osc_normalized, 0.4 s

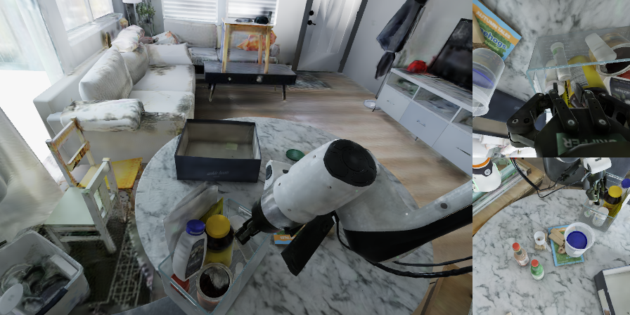R 553 216 128, 43 2 -90, -9 100 -2, 37. Camera 339 478 607, 57 -55 -61, -65 -75 8

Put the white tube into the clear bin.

[-0.116, -0.012, 0.444, -0.005, -0.008, -0.001, 0.15]
